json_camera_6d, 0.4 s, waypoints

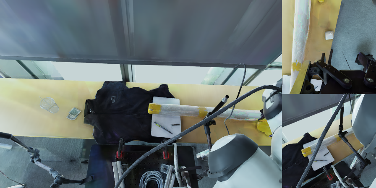R 622 169 768, 0 56 83, 17 82 -55, 85. Camera 1029, 0 -50 -87
{"arm": {"position": [0.622, 0.169, 0.768], "rotation": [0.985, -0.142, 0.097, 0.172, 0.815, -0.553], "gripper": 0.085}}

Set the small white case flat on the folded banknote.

{"arm": {"position": [0.619, 0.245, 0.918], "rotation": [0.987, -0.139, 0.075, 0.158, 0.853, -0.498], "gripper": 0.086}}
